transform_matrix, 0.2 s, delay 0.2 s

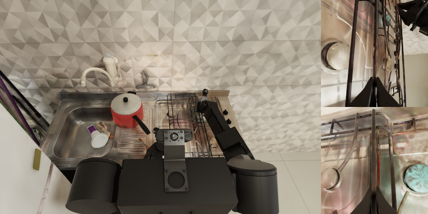R 638 -202 218, 63 21 -75, 1 -97 -26, 6. L 383 -51 230, 61 -64 -47, 4 -57 82, 5. Camera -188 34 1092, 69 0 -72, -1 -100 0
right matrix: 0.774 0.012 0.633 0.638 -0.154 -0.966 0.206 -0.202 0.614 -0.257 -0.746 0.218; gripper: 0.006
left matrix: 0.794 0.045 0.607 0.383 0.520 -0.568 -0.638 -0.051 0.316 0.822 -0.474 0.230; gripper: 0.005

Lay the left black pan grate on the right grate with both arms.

right matrix: 0.768 0.001 0.640 0.648 -0.161 -0.968 0.195 -0.272 0.619 -0.253 -0.743 0.226; gripper: 0.000
left matrix: 0.800 0.022 0.600 0.397 0.506 -0.561 -0.655 -0.117 0.322 0.827 -0.460 0.237; gripper: 0.000
